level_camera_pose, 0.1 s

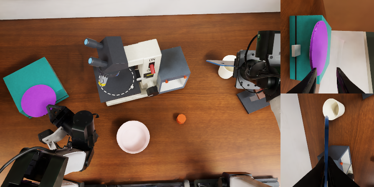R 299 616 334, 2 82 57, -4 57 -82, 4. L -294 769 244, -78 20 60, -15 -98 13, 31. Camera 888, 1 93 37, 100 -1 0
R575654334502582557496557418004 L427692311422520560485402513031

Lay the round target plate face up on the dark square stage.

R575656334501584554495554416000 L426692311422520560485402513030
